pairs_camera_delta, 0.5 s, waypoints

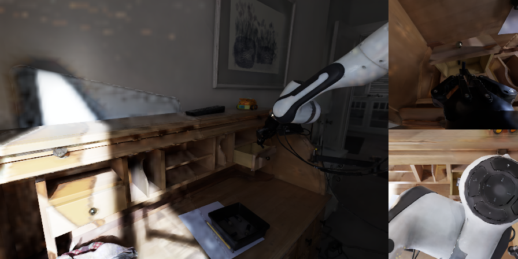R 338 63 965, -25 72 64, -89 9 -44, 10. Camera 539, 0 -98 -21

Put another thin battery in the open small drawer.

position x=-15 y=+33 z=+36 rotation rx=+0.5 ry=-1.5 rz=-0.4 grip=-10
